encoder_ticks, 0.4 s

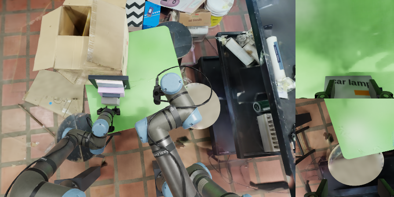R joints -70 -82 -95 -101 76 -62, 442 -356 378, -3 -25 -97, 99 -13 1, 75. L joints -109 -111 -129 -2 95 168, 488 14 79, 45 -6 -89, 12 99 -1, 54. Camera 286 -150 1270, 20 -7 -98, -10 -99 5
1251,1114,965,902,2911,1348,75,803,785,577,2028,3128,3964,54

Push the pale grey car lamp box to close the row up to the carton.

1251,1114,965,902,2911,1348,76,798,835,569,1985,3133,3961,79
